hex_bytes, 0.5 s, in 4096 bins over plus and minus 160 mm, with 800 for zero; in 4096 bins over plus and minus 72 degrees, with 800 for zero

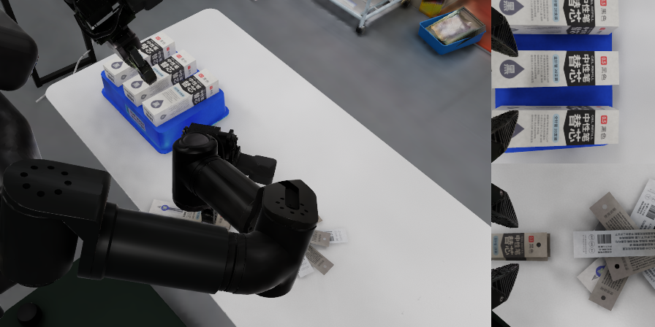R -63 1016 624, 0 100 0, -22 0 -98, 46. L -245 914 945, 20 97 17, 65 0 -76, 67. Camera 1064, 0 80 60, 100 -1 0

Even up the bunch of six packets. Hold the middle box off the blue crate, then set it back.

8028007F680180180082D81F76D81380080080045B
